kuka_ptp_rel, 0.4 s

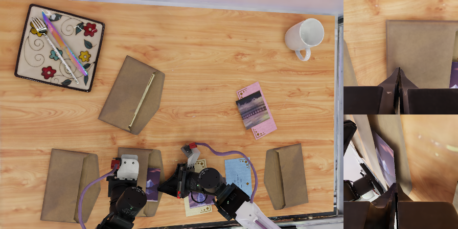R joints 47 112 46 23 -30 67, 201 77 17, 7 81 -59, -9 -58 -81, 1. L joints -29 74 30 -11 -15 -20, 253 198 28, 59 -5 -81, -7 -100 0, 0. Camera 448 204 857, -2 -18 -98, 1 -98 18

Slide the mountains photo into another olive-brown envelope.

R: PTP_REL {A1 1.77, A2 2.99, A3 3.68, A4 -0.67, A5 1.20, A6 0.82}
R: GRIP(0.0)
